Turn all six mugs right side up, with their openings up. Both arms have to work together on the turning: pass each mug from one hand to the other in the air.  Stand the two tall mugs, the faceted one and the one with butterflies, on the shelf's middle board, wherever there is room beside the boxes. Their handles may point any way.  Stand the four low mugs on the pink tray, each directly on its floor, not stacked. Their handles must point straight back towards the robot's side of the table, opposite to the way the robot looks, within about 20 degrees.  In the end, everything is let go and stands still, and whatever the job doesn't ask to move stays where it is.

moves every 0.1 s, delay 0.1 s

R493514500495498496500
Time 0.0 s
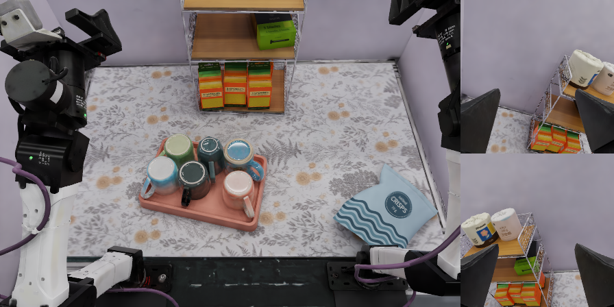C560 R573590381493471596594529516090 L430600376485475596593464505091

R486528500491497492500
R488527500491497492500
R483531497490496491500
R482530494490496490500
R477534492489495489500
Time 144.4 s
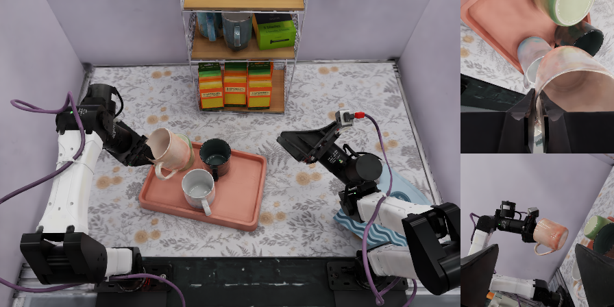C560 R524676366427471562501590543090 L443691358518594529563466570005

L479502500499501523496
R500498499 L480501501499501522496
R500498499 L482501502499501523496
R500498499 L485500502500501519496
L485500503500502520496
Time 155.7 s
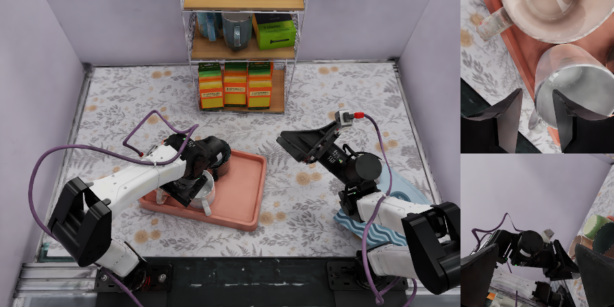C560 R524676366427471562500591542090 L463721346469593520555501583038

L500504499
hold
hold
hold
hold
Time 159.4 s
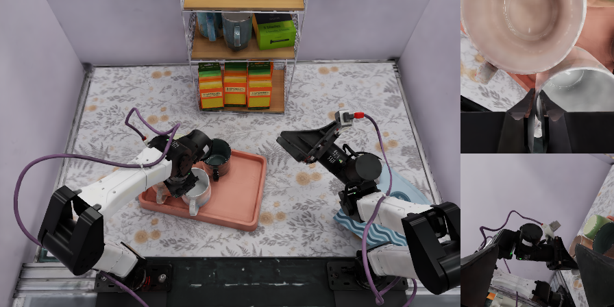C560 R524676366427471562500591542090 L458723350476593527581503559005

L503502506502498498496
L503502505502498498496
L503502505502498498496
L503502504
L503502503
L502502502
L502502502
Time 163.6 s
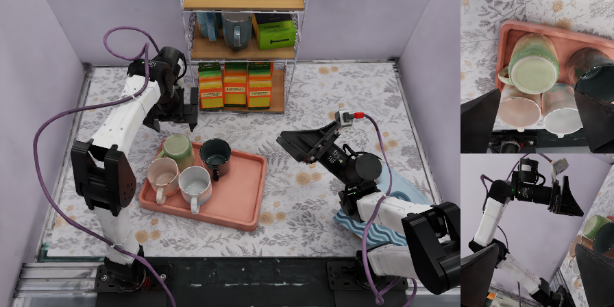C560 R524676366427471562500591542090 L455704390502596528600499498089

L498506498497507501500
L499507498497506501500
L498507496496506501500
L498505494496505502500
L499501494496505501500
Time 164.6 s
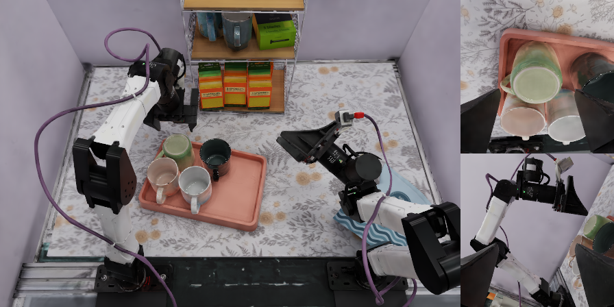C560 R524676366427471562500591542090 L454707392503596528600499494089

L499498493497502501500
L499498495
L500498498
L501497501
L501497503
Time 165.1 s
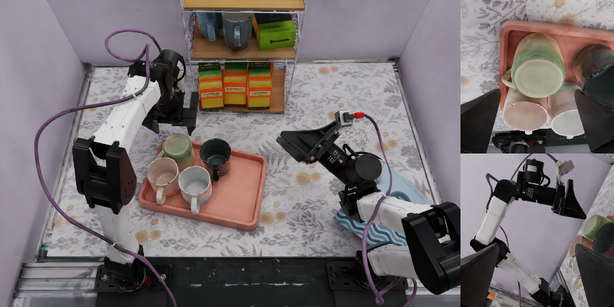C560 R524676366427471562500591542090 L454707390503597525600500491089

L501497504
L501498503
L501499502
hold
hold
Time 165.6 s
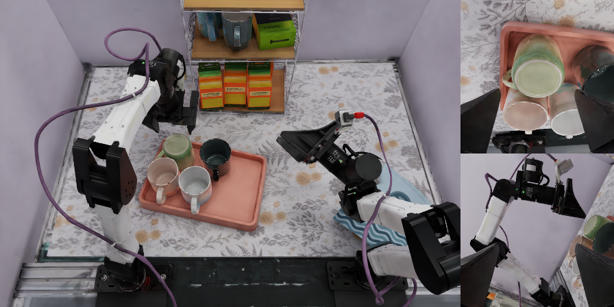C560 R524676366427471562500591542090 L454706390503597525600499491089

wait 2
L502512505503500499500
L504524510505500499500
L504536508504500499500
L503537504
L502528504503499499500
L502520501503499499500
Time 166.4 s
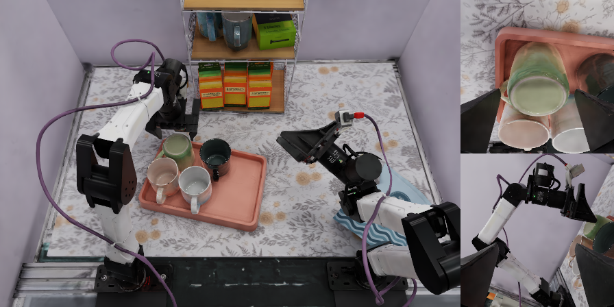C560 R524676366427471562500591542090 L454716391503597525600500491089

L501514497503499499500
L501514493
L500510491
L501504493503499499500
L500500493503499500500
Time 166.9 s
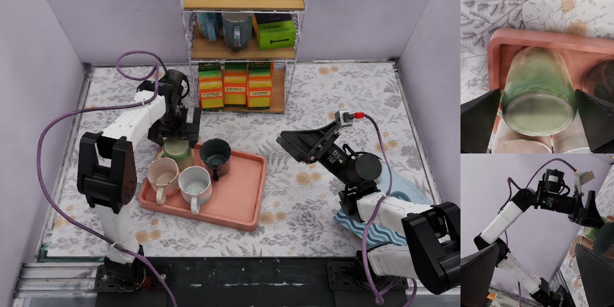C560 R524676366427471562500591542090 L454724389503597523600499491089

L500499493503499500500
L499500491
L499501491
L500499492
L500496494
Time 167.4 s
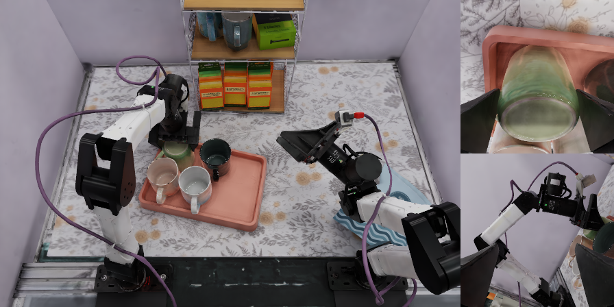C560 R524676366427471562500591542090 L454726388503597523600498492090

L500495495
L500494496503500500500
L500494496503500500500
L500494496503500501500
L500494496
L500496499
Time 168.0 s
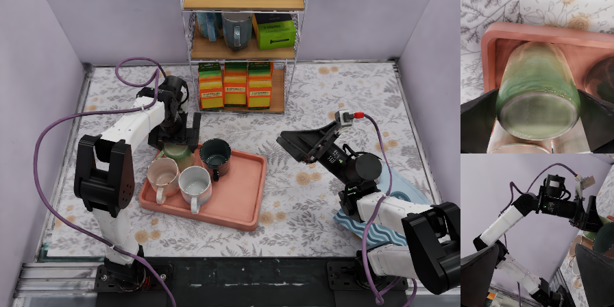C560 R524676366427471562500591542090 L454726387504597524600498492090

hold
L499502501
L499503500
L499503500
L500503500
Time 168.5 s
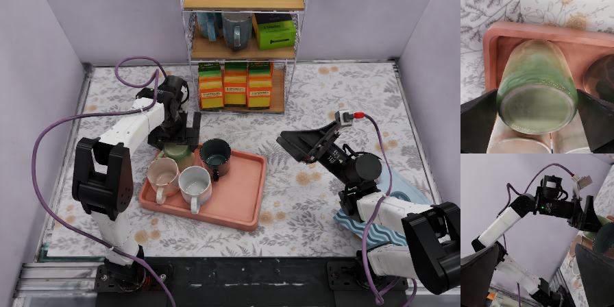C560 R524676366427471562500591542090 L454725387503596526600499492090

hold
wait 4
R500500500500501500460 L500502500499500500460
R500500500500501500460 L500501500499500500460
R500500499500501500460 L499502500499500500460
R500501499500501500484 L499501500499500500460
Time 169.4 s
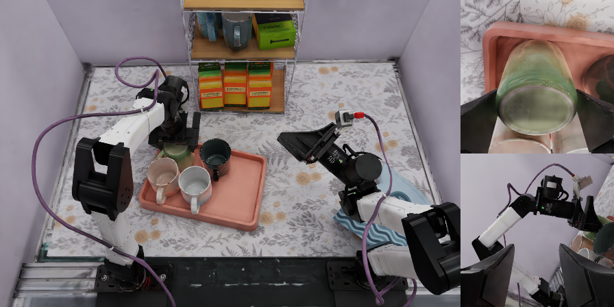C560 R524676366427471562500590543049 L454725387503596526600499492086

R500502499500502500489 L499497497498500500460
R500504499 L498492494497500501490
R500504499 L498484493497500501490
R501505499 L497475492496500501490
R501504499 L499461492496500500490
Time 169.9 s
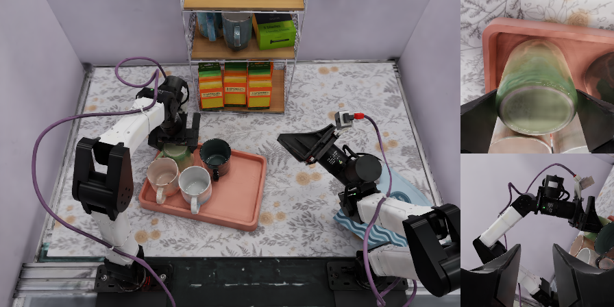C560 R524676365428471562500590543036 L454724385502597524600500492086

R501504499 L500450492496500498490
R501503499501502500500 L501444489495500497490
R501503500 L501457488495500498490
R500503499 L509462486493499492490
L517464485492498487490
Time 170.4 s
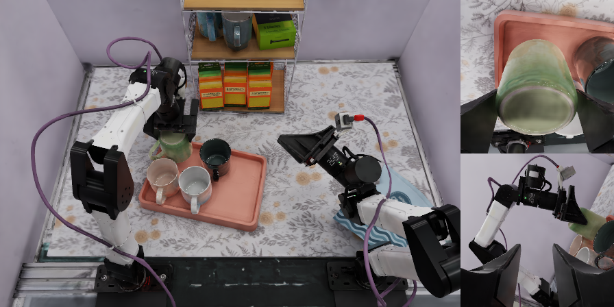C560 R524676365428471563500591542036 L454709385503597523600499492086

R500500499 L523461487492497483490
R501500499502502500500 L528458486491495478490
L532460482488495475490
R500501498 L534464479485494472490
R500499498 L535466478484495471490
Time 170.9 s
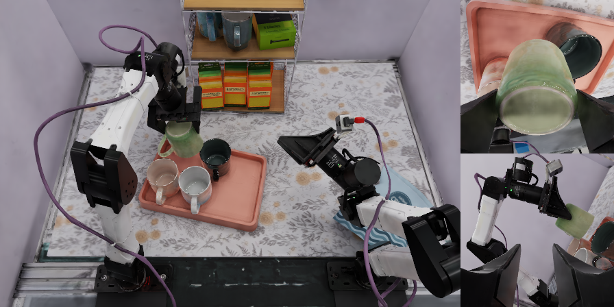C560 R524677364429471564502590543036 L462698384520597515598481496086

R500499497 L536465478484495470490
R500498497 L537462479485495469490
R500499497502501501500 L539459480486495468490
R500498497 L539458481486495468490
R500499497 L539456482486495467490
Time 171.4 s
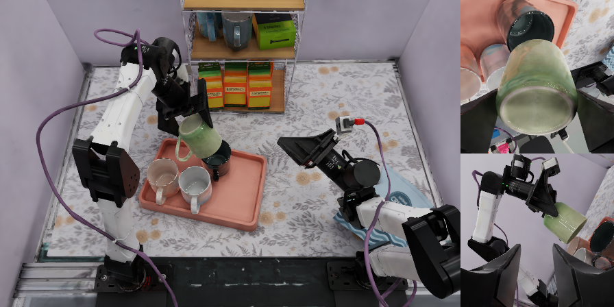C560 R524678364430471565502590543036 L473690379545589502589455507086

R500499498 L540455484487495466490
R499499497 L540453484487495465490
R499500497 L540453483487496465490
R499500497 L539451481487496464490
L538446480488497464490
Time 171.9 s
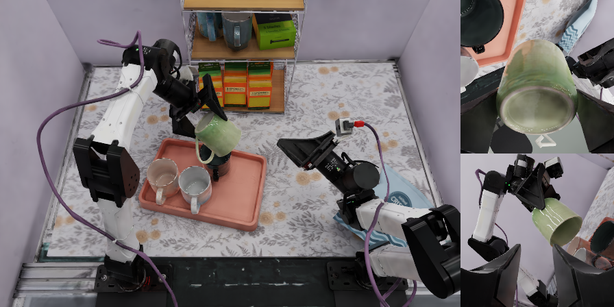C560 R524678363430470565502590544036 L484684376568573493572435523086

R500499499 L530446481493498470490
R500498499 L529444480495500471490
L526446478496500473490
L524451477495501474490
L521453478496501476490
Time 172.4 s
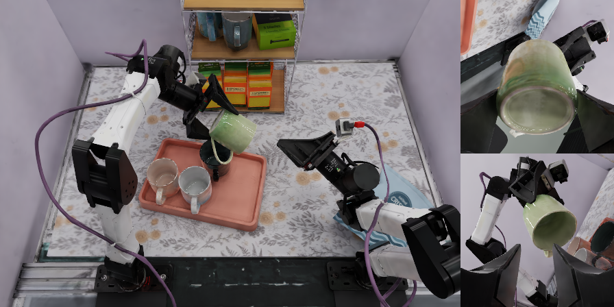C560 R524678363431469565502590544036 L493679373582557491556425536086

L518453481498501477490
L515454482499502478490
L513455483499502479490
L512456482500503480490
L511457481499504481490
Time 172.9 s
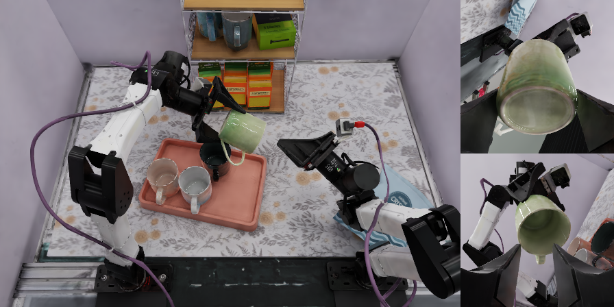C560 R524678363431469565502590545036 L498676371588546492545422543086

L509458481500505482490
L507459482501505483490
L504462483503505485490
L502463483503506487490
L501463483504506487490
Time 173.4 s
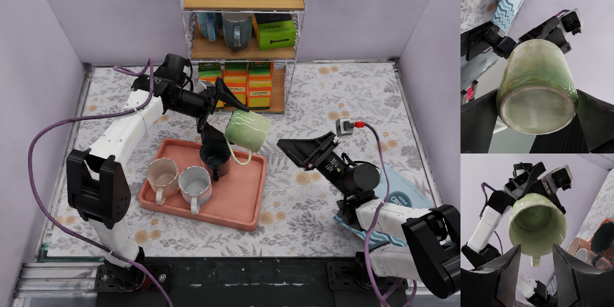C560 R524678363431469565502590545036 L500675371591541493539421547086

L501464483504507488490
L501464483504507488490
L500467483503506489490
L500472486503506490490
L500480491502504492490
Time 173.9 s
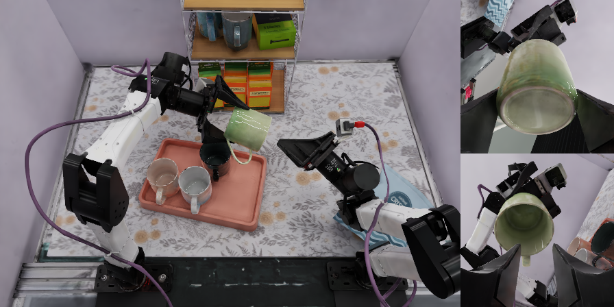C560 R524678363431469565502590545036 L500669368593536492536418544086

L501490496500503495490
L501498500499502498490
L501501502
L501503503
L501504503
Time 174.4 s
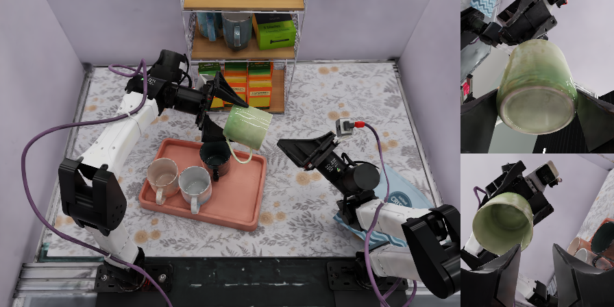C560 R524678363431469565502590545036 L500664366595530489532415541086

L500507503
L500508502497499502490
L500508502
L500505501
L500505501
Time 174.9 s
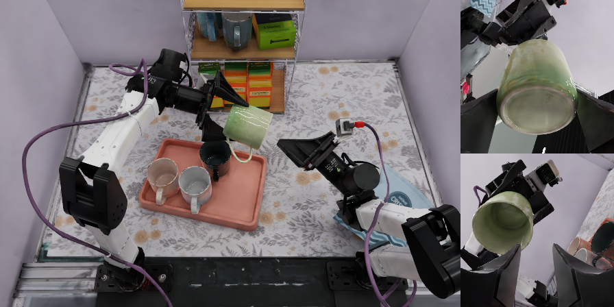C560 R524678363431469565502590545036 L501664366595530489532415542086

L500505501
R489499507 L500505501
R480497512501501501500 L500504501
R478496514 L500504501
R481489516503503502500 L500504501
R486483514505504503500 L500504501
R486482513505504503500 L500504501
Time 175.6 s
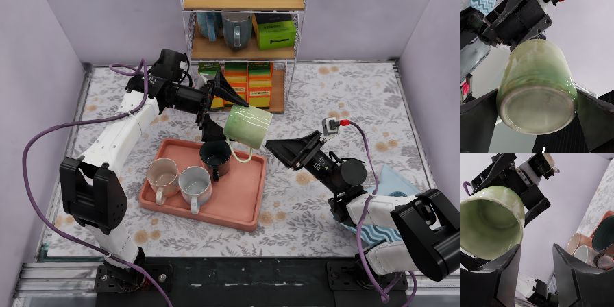C560 R516680364428472563501591541036 L501664366595530488532415542086

R487485512504503502500 L500503501
R490488512503504502500 L500503501
R492489511503504501500
R492491511503503501500
R492491510503503501500
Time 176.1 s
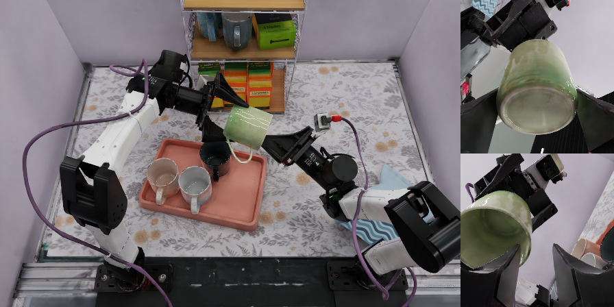C560 R511678366428470563499590543036 L501665367594531489533416543086

R491492511502503501500
R493491509502503501500
R496490508503503501500
R499492508502503500500
R500494508502503500500
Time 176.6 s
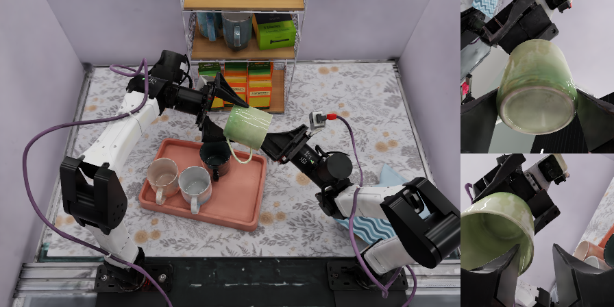C560 R509677367428469562499590543036 L501666367594531489533416543086

R500494508502503500500
R500494508502503500500
R500495507
R500499505
R500502503
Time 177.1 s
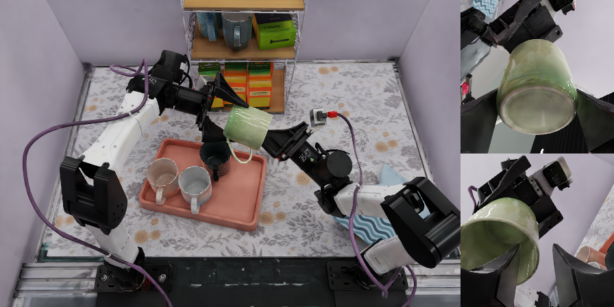C560 R509675368430467563499589546036 L501666367594531489533416543086

R500503502
R500502501
hold
hold
hold
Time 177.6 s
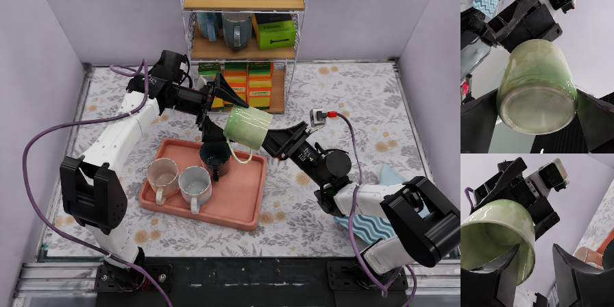C560 R509676369430468564501589545036 L501666367594531489533416543086

hold
R500499500500499501463
R500499500500499501463
R500499499500499501478
R500501498500499500494 L500497499
R500500498500499500494 L500497498
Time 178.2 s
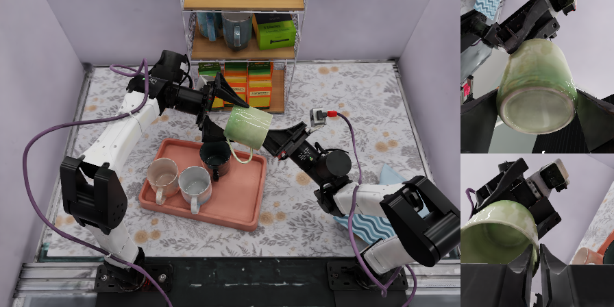C560 R509675369430468564500589545006 L501666367594532490533416543086

R500501499500499500494 L500497498
L500497499
L500497499
L500497499
L500497499
L500497499
L500498499
L500498499
L500498499
L500498499
L500498499
L500498499
L500498499
L500498499
L499498499500501499514
L498498499500501499505
L486495503500501499505
L474494508
